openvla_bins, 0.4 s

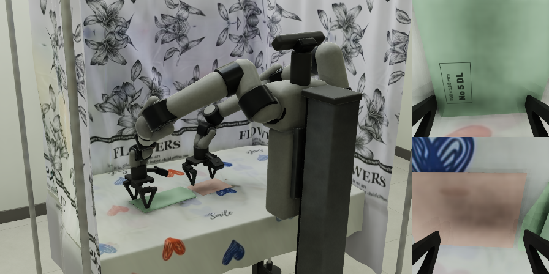R -13 158 2006, 3 93 36, -78 25 -58, 89. L -228 225 1872, 3 96 27, 58 20 -79, 90. Camera 824, 0 -95 -32

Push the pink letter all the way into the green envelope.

128 129 129 127 128 129 254 128 128 128 128 128 128 253
